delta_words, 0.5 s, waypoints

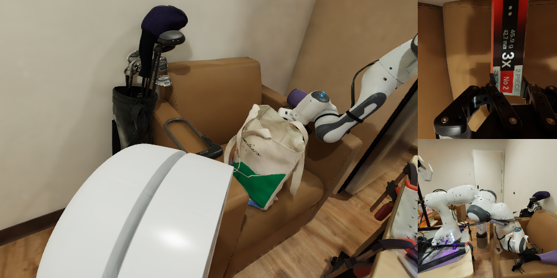R 387 634 862, -25 93 28, 44 37 -82, 38. Camera 486, 5 59 80, 100 -9 0

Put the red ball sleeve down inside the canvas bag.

R right 2 up 15 near 17 tipnear 2 ccw 1 tipleft 1 close 1
